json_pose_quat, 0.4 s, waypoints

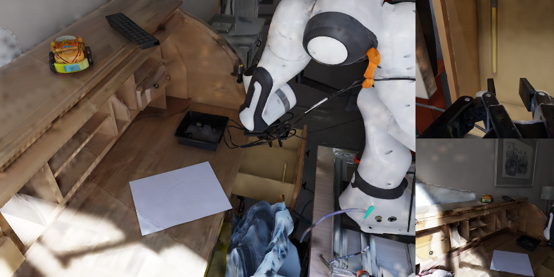R 289 -218 9, -31 -18 -94, 95 -2 -31, 30. Camera 266 716 803, 22 -73 -65, -96 -29 0
{"arm": {"position": [0.289, -0.218, 0.009], "rotation": [0.046, -0.694, -0.697, 0.174], "gripper": 0.030}}

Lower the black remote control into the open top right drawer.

{"arm": {"position": [0.339, -0.086, 0.080], "rotation": [0.128, -0.722, -0.648, 0.206], "gripper": 0.061}}
